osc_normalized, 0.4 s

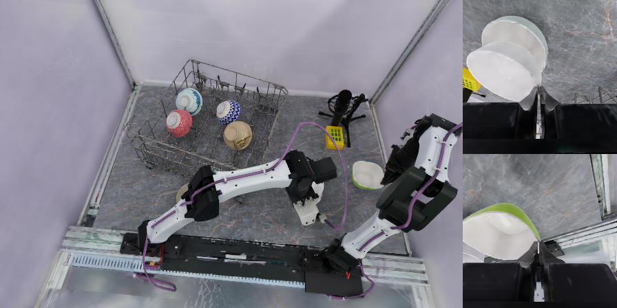R 250 -458 154, -2 2 -100, -50 -87 -1, 3. L 208 -163 128, 9 -22 -97, -37 90 -24, 3. Camera -161 27 940, 51 4 -86, 9 -100 1

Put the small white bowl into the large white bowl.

[0.000, 0.000, 0.000, 0.000, 0.000, 0.000, 1.00, 0.004, 0.009, -0.164, 0.000, -0.004, -0.002, 1.00]
